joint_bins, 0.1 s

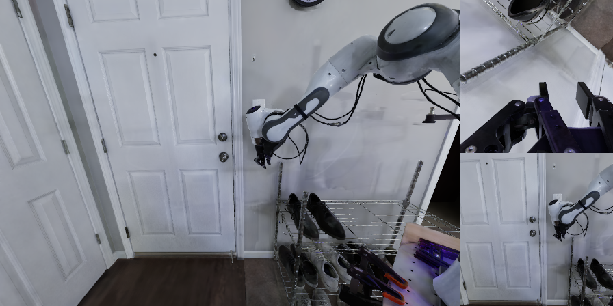R joints -30 31 36 -103 -53 123 35, 665 -70 177, 10 -42 -90, 3 91 -42, 35. Camera 144 553 473, 79 -55 -27, -58 -81 -4

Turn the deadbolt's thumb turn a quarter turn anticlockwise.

145 130 118 134 106 130 151 102
